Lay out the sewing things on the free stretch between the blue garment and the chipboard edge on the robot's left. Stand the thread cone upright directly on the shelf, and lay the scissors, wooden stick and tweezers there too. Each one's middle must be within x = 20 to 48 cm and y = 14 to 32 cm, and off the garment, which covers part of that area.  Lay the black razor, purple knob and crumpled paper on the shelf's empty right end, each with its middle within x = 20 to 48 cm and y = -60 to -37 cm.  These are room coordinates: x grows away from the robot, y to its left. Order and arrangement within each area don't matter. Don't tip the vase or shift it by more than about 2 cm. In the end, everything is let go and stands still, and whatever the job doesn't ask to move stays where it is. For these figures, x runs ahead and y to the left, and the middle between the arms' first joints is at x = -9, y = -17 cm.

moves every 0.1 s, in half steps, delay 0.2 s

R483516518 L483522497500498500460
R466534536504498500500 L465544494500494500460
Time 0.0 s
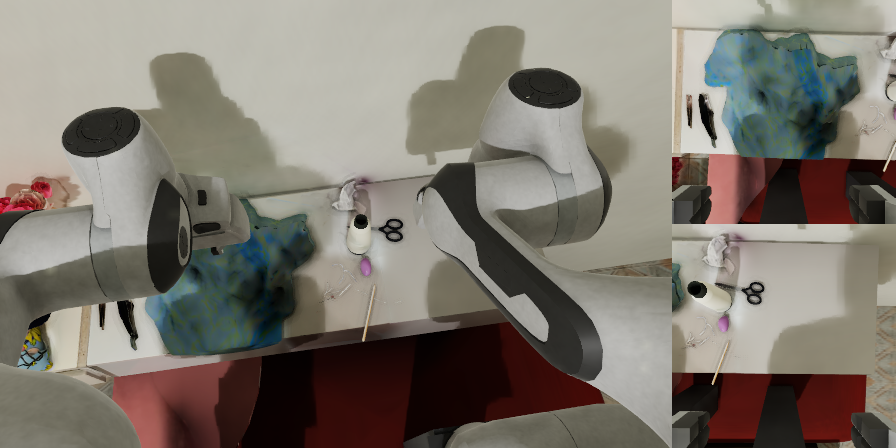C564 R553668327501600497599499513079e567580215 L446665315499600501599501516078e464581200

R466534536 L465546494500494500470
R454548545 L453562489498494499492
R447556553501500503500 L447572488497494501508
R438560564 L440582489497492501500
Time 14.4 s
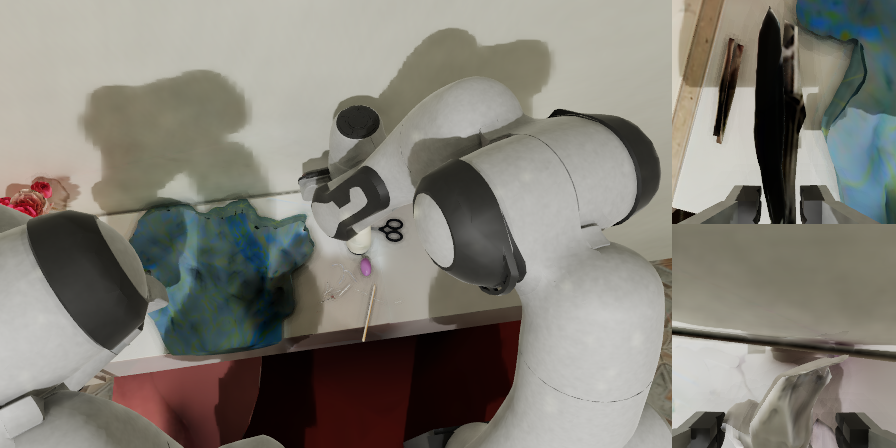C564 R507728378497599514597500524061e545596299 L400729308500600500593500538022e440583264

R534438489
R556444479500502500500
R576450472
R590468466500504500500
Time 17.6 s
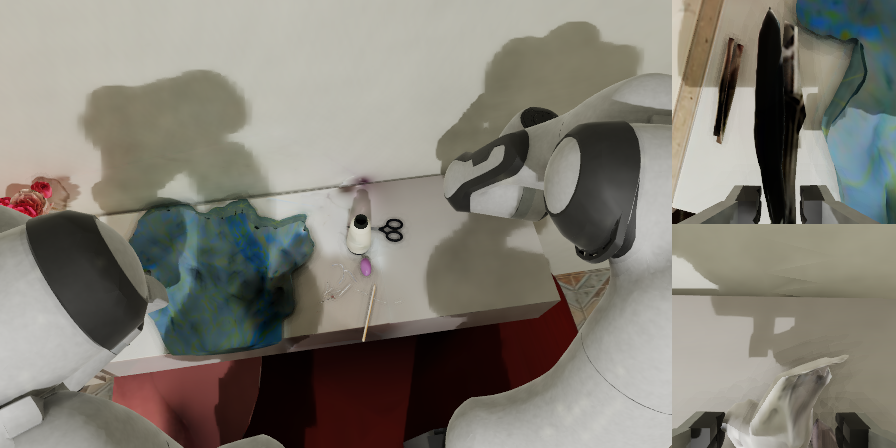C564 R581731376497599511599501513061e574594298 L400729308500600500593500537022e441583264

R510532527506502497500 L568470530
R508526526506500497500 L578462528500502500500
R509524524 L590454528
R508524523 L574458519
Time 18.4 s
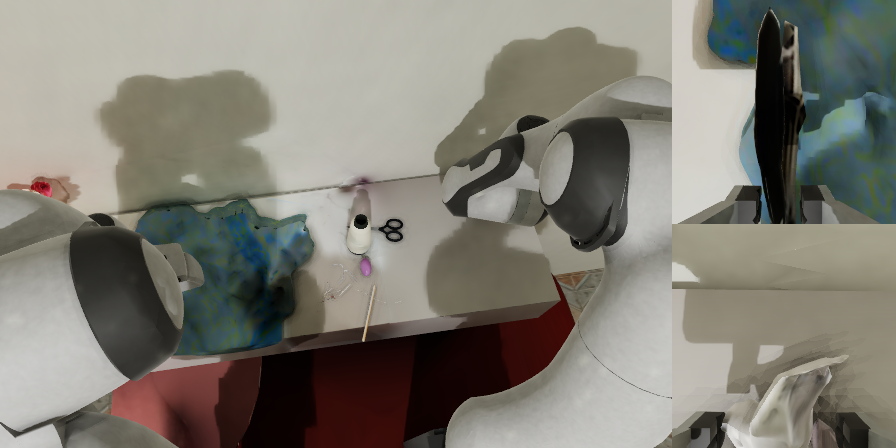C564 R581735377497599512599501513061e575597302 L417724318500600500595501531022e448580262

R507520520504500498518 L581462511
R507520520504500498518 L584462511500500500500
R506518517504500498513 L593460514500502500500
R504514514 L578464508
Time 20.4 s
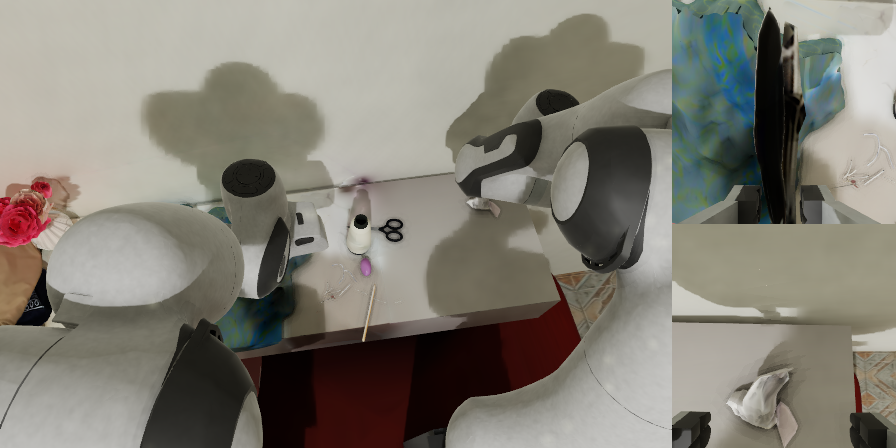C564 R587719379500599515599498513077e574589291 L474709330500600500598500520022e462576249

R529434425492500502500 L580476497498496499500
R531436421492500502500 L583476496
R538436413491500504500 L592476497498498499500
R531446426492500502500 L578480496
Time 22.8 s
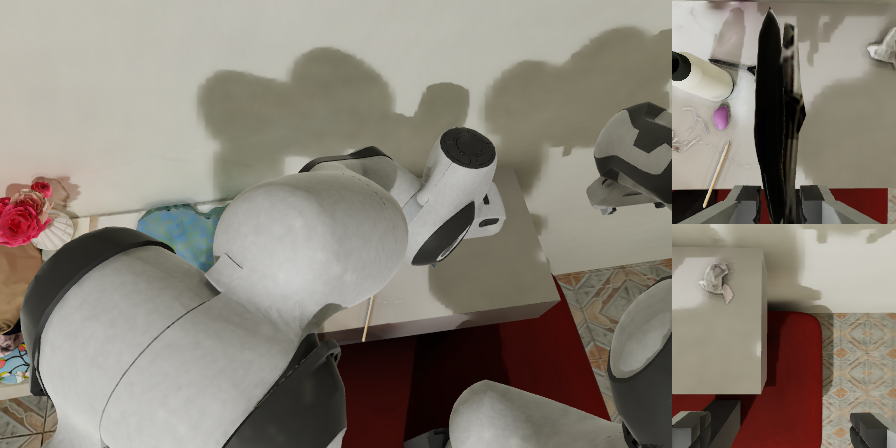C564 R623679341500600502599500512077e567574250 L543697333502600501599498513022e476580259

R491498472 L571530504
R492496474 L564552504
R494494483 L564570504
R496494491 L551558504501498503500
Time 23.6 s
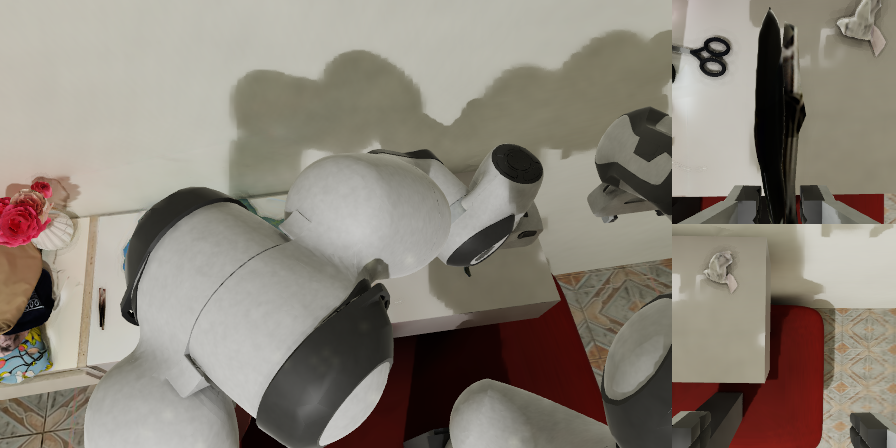C564 R622678337500600500599500513077e565574247 L559709332500600499599500511022e485589272

R502502504 L516576504
R502502504 L516574504
R502502504 L515572506
R502502504 L513568505
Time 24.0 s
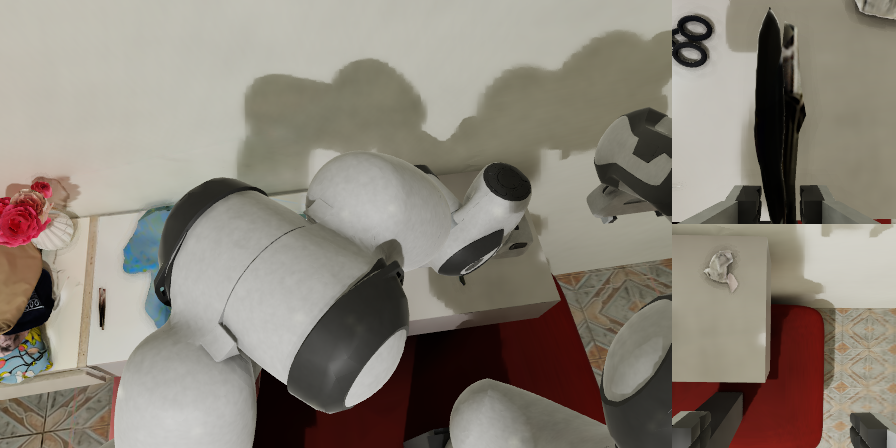C564 R621679337500600500599500513077e565574246 L560722333500600498599500511022e489595278

R502502504 L513546505
R502502504 L515538506
R502502504 L515530506
R502502504 L513526505
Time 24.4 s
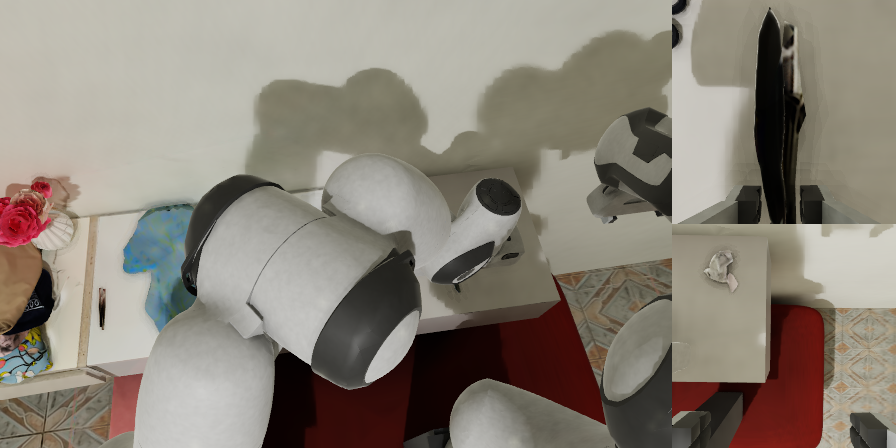C564 R621679337500600500599500513077e565574246 L560731333500600498599500511022e492600282

R502502504 L513522505
R502502504 L511520504
R502502504 L511518504
R502500505 L511516504
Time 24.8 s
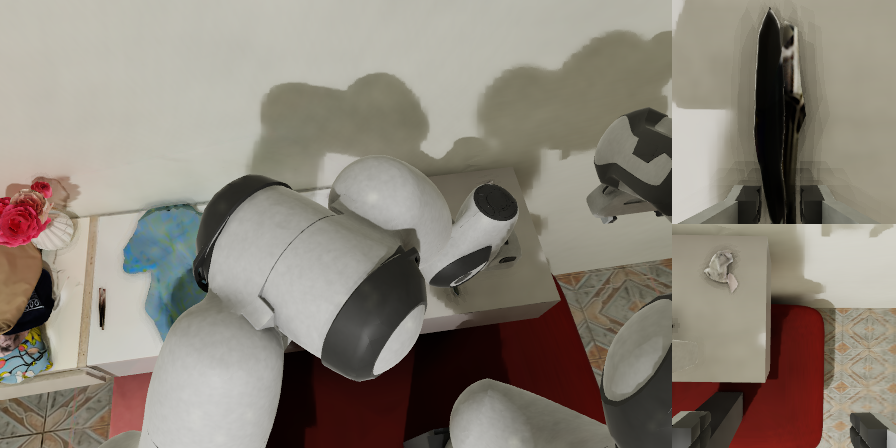C564 R621679336500600499599500513077e565574246 L560735333500600498599500511022e494602284

R502500505 L511516504
R502498505 L511514504
R502498504 L511510504
L510508506
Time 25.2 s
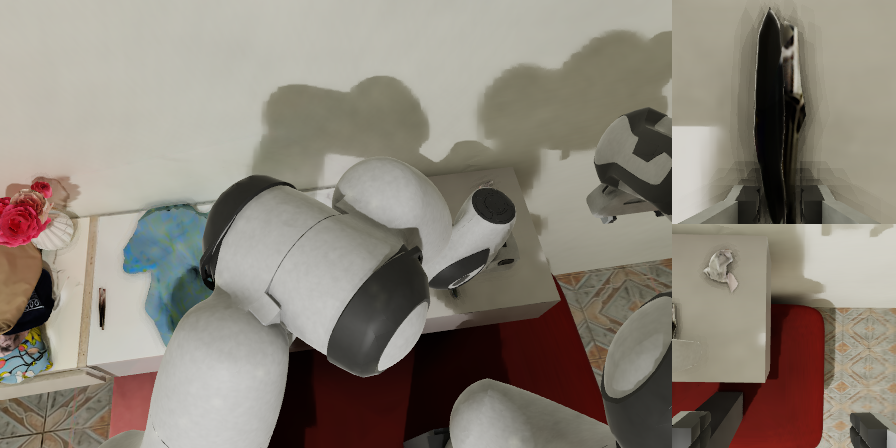C564 R622679337500600499599500513077e565574247 L560737333500600498599500511022e495604285

L510504506504496500520
L511504504504496500520
L510502503504496500513
L510502503
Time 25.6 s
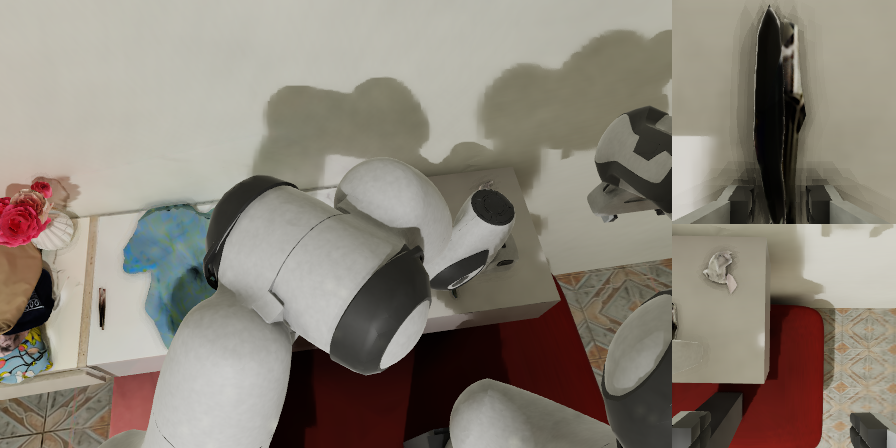C564 R622679337500600499599500513077e565574247 L560738333500600498599500511042e495605285

L510500503
L510500503
L508500502
L506500501
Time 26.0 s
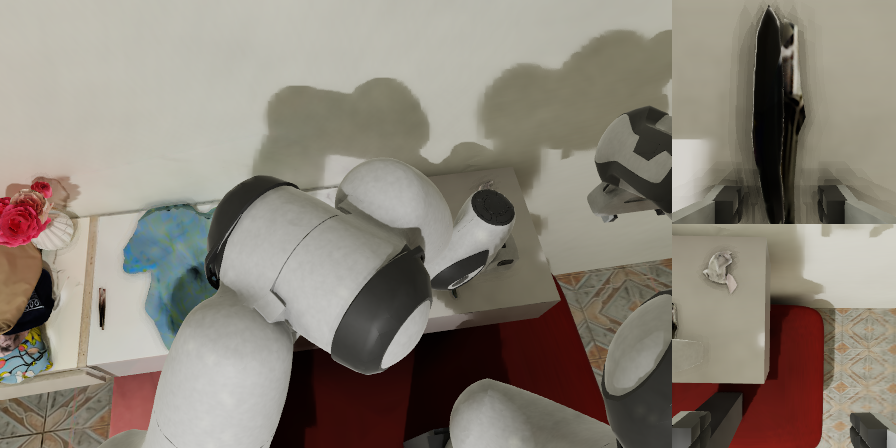C564 R622679337500600499599500513077e565574247 L561738333500600499599500512042e495605285

hold
hold
hold
hold
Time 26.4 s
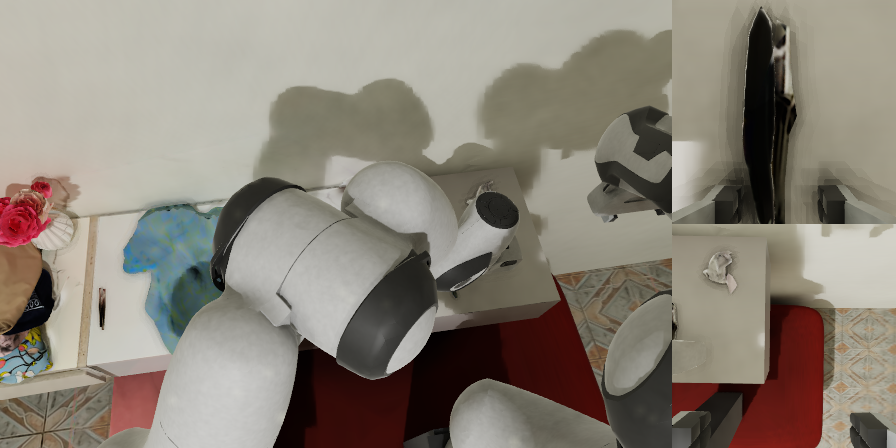C564 R622679337500600499599500513077e565574247 L562738333500600500599500513042e496605285

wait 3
L499468497
L498434499
L478392490498502499495
L456358480497502501495
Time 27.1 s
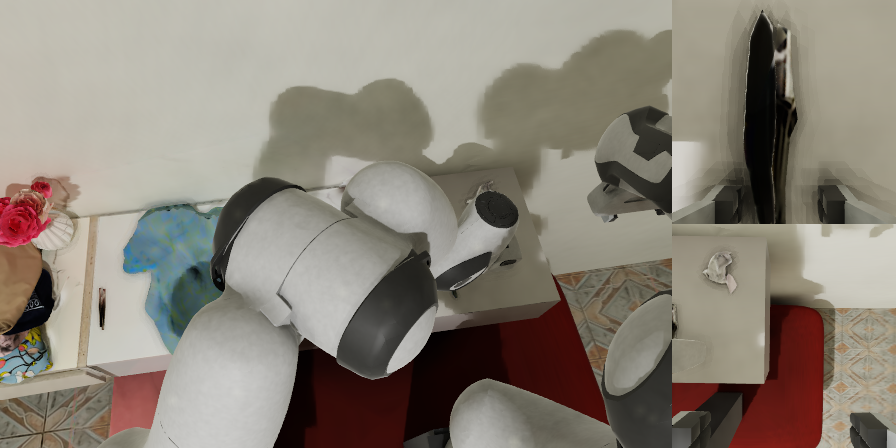C564 R622679337500600499599500513077e565574247 L562738334500600501599500513042e496604284

L424372464496510502493
L398400449496520502493
L383432438495526504495
L402460442494522503500
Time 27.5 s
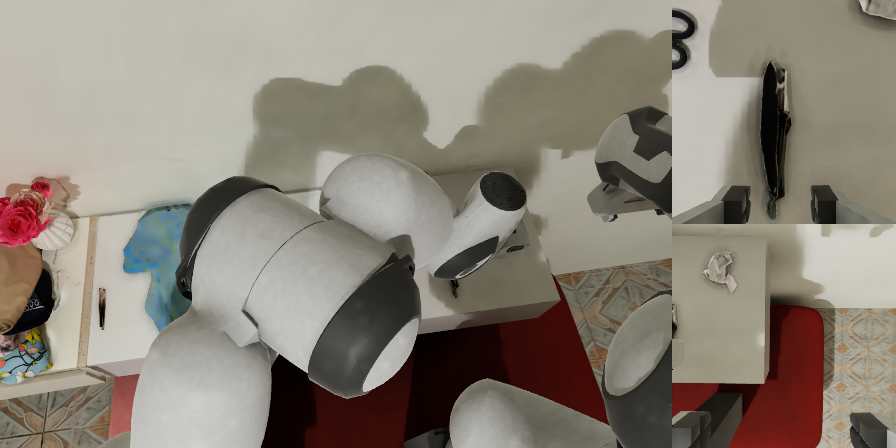C564 R622679337500600499599500513077e565574247 L558722334501600502599498510023e489596278

L405480441495520502500
L406492442496520500500
L398500440497522498500
L414498449498518499500
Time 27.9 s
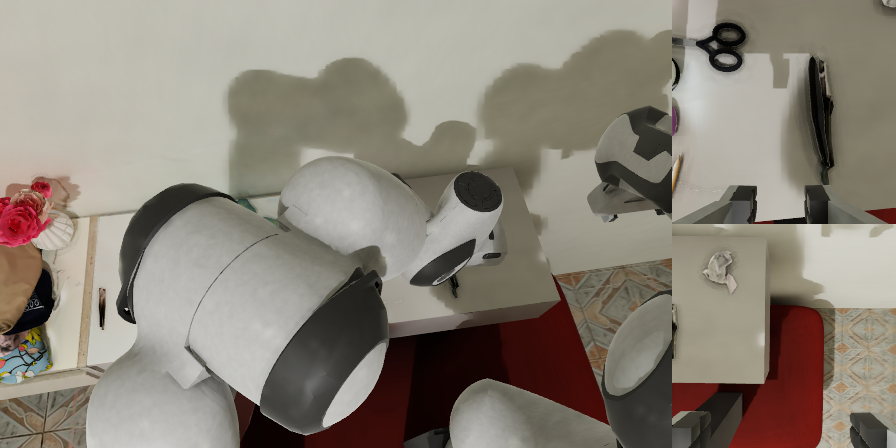C564 R622679337500600499599500513077e565574247 L547719330500600501600500501027e483589273

L410496449498518499500
L411494450498518499500
L411494450498520499500
L417494453498518499500
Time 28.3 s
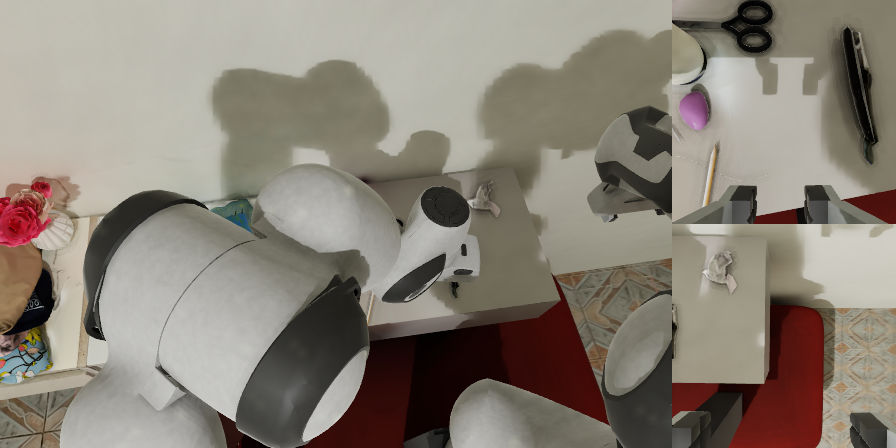C564 R622679337500600499599500513077e565574247 L535721324500600500600500491027e479585270

L435492461500512500500
L445492464500510500500
L452492468500510500500
L455492470500510500500
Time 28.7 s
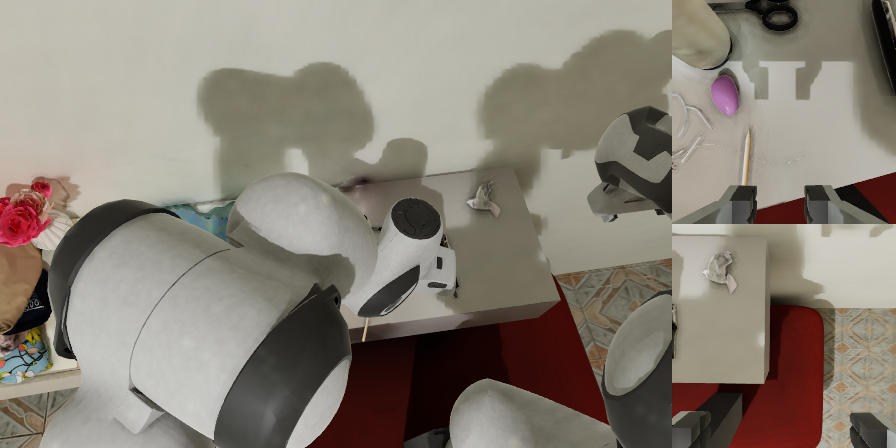C564 R622679337500600499599500513077e565574247 L526722320500600500599500485027e476583267

L456492473500508500500
L459492475500508500500
L461492476500506500500
L463492477500506500500
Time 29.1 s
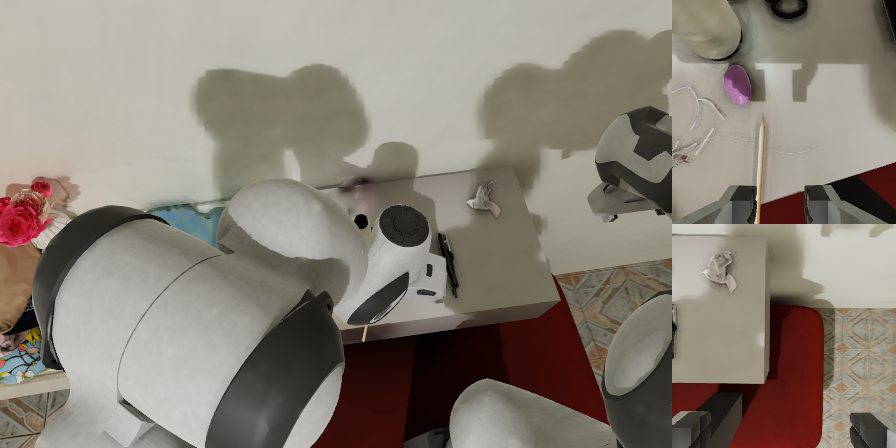C564 R622679337500600499599500513077e565574247 L522722318500600500598500481027e475582265

L463492477498506499500
L466492478498506499500
L471492481
L478490483
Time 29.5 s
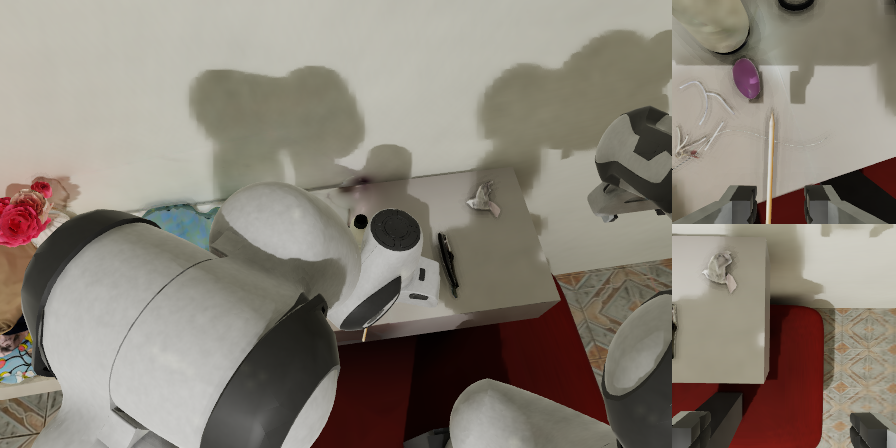C564 R622679337500600499599500513077e565574247 L520723317500600500598500480027e474582265

L482490483
L484490484
L484490484
L483492486
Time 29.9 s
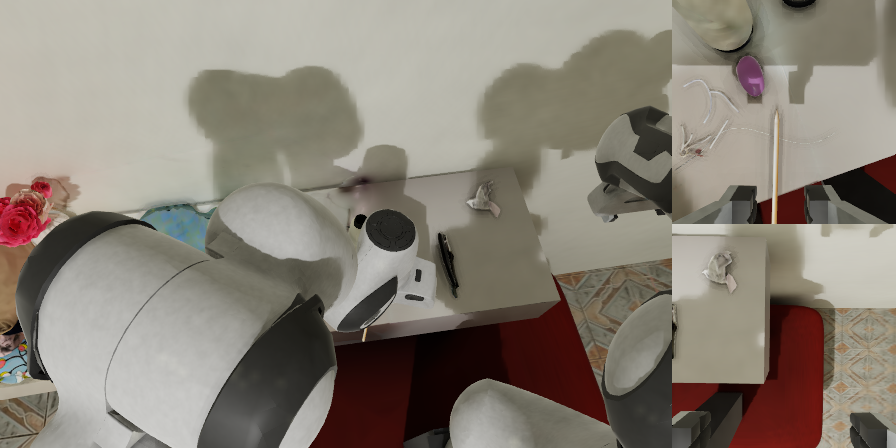C564 R622679337500600499599500513077e565574247 L519723317500600500598500479027e473581264

L487494490
L494496494
hold
hold
